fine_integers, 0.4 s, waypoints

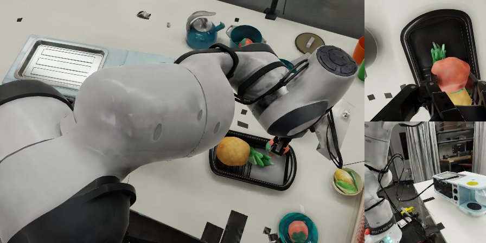R 464 -498 151, 1 1 -100, -95 32 -1, 40. Camera 96 -322 874, 47 10 -88, 20 -98 0
46373,-49829,15088,-18213,25457,-18,3998

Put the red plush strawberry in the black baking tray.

45180,-53244,10288,-18415,25400,26,22
